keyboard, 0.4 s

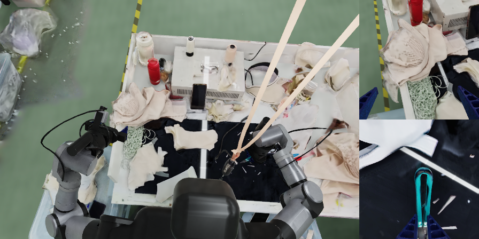R 362 1265 393, 0 100 1, 45 1 -89, 13. L -256 1000 459, 26 59 76, 95 -1 -32, 103. Camera 1307, 1 90 43, 100 -1 0

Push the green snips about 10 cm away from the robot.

R> f12 s1 z29
